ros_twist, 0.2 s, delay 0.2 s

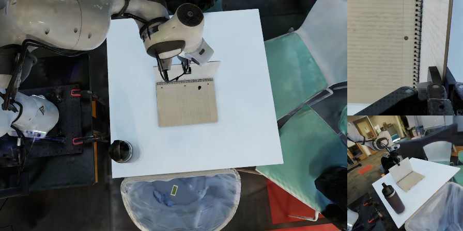R 621 111 191, 0 -1 -100, 3 100 -1, 5. Camera 529 -256 1116, 3 18 -98, 99 -12 0

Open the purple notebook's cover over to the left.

twist: {linear: {x: 0.003, y: 0.121, z: -0.051}, angular: {x: -0.27, y: 0.02, z: -0.02}}
gripper: {position: 0.037}
